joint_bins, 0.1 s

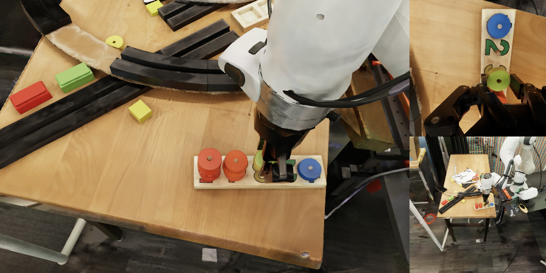R joints 14 9 8 -145 -4 155 25, 426 178 60, 0 0 -100, -2 100 0, 36. Camera 519 388 544, 0 -46 -89, -100 -1 0

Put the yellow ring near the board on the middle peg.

128 128 128 128 128 128 128 62
